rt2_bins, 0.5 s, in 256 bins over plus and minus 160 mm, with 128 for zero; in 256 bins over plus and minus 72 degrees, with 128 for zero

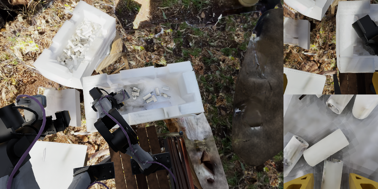R 377 -29 17, 28 -41 -87, -92 -37 -12, 36. L 275 193 386, 47 0 -88, 0 -100 0, 93. Camera 167 -130 973, 23 -3 -97, -16 -99 0

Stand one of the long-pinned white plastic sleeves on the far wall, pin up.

0 129 128 128 128 127 127 255 128 128 128 128 128 128 0
